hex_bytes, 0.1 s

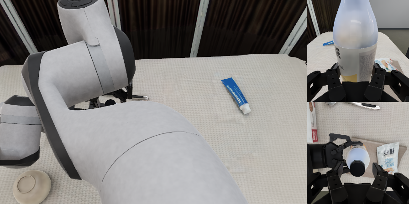R -118 595 352, 1 100 -2, 100 -1 5, 59. L -115 719 350, 96 27 5, 5 -1 -100, 55. Camera 878, 0 86 51, 100 0 0

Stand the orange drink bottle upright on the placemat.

7FC8038027F87F3802C6480080080080080080098B
